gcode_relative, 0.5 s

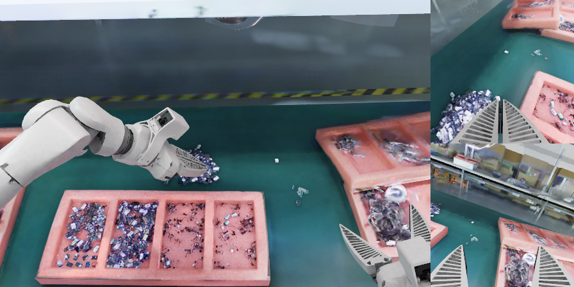R 360 -258 164, 93 0 -37, 12 -94 31, 119. L 558 75 82, 29 -58 -76, -89 -45 0, 3. Camera 10 46 796, 66 -1 -75, -3 -100 -1

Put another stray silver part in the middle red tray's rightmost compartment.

T2 G91 G1 X-49.8 Y-50.0 Z-5.0 A0.0 B-0.3 C-3.2 S0.0
